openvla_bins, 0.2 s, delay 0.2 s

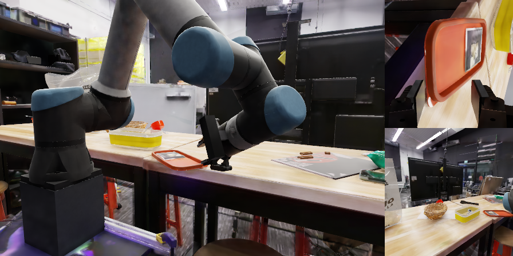R 34 67 629, -44 36 82, -21 -93 29, 40. Camera 211, 1 -99 -12

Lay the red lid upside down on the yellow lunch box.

122 136 140 144 126 136 119
